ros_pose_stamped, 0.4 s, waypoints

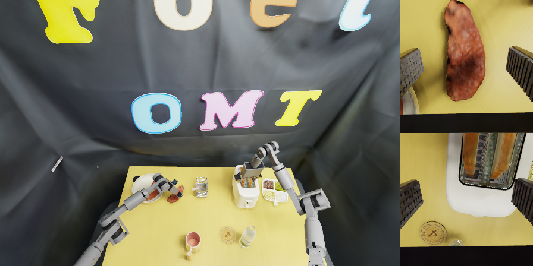R 599 -309 237, 15 1 -99, 14 -99 1, 81. L 622 106 65, 27 -22 -94, -63 -78 0, 79. Camera -51 -6 1287, 70 -3 -71, -1 -100 3
right_pose: {position: {x: 0.5991, y: -0.3088, z: 0.2372}, orientation: {x: -0.995, y: -0.068, z: -0.076, w: 0.001}}
right_gripper: {position: 0.0806}
left_pose: {position: {x: 0.6222, y: 0.1063, z: 0.0654}, orientation: {x: 0.929, y: -0.327, z: 0.164, w: 0.060}}
left_gripper: {position: 0.0793}

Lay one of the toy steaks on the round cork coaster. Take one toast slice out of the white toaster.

right_pose: {position: {x: 0.6522, y: -0.3106, z: 0.2514}, orientation: {x: -0.994, y: -0.027, z: -0.109, w: -0.004}}
left_pose: {position: {x: 0.6222, y: 0.1069, z: 0.0644}, orientation: {x: 0.930, y: -0.324, z: 0.165, w: 0.058}}
left_gripper: {position: 0.0806}
